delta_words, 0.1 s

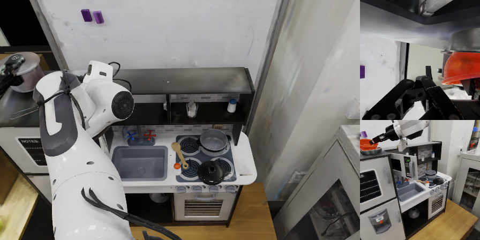R -369 517 663, -67 31 67, -69 7 -72, 44. Camera 940, -1 73 68, 100 1 0

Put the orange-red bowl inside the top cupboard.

R left 3 up 5 away 3 tipaway 0 open 1
